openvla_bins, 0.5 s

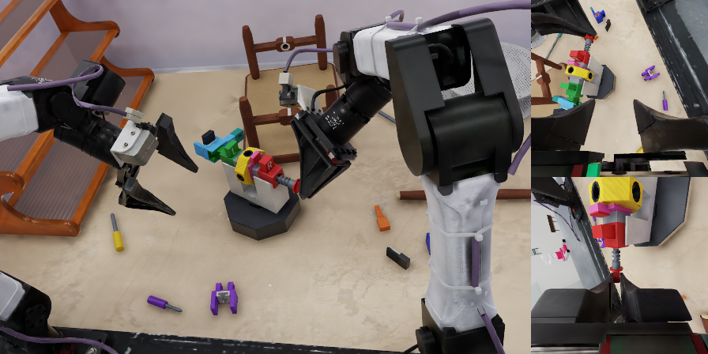R 63 17 764, -63 65 42, 55 -1 84, 11. L -134 16 770, 88 46 15, -38 85 -38, 77. Camera 701, -16 -67 -73

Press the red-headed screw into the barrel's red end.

128 128 128 128 128 128 0 128 128 128 128 128 128 222
